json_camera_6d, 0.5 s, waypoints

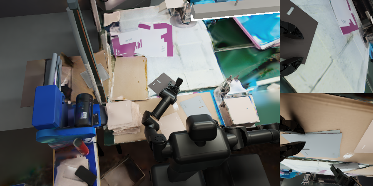R 535 210 1805, -29 -36 89, -22 -88 -43, 20. L 301 -78 1960, 13 -38 92, 90 43 5, 50. Camera 1715, 0 -48 -88
{"right": {"position": [0.535, 0.210, 1.805], "rotation": [-0.932, 0.318, -0.171, -0.221, -0.877, -0.426], "gripper": 0.020}, "left": {"position": [0.301, -0.078, 1.960], "rotation": [0.409, -0.821, -0.398, 0.903, 0.427, 0.047], "gripper": 0.050}}

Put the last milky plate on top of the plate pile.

{"right": {"position": [0.534, 0.210, 1.805], "rotation": [-0.932, 0.318, -0.171, -0.221, -0.877, -0.426], "gripper": 0.020}, "left": {"position": [0.305, -0.079, 1.953], "rotation": [0.419, -0.827, -0.376, 0.899, 0.435, 0.045], "gripper": 0.050}}
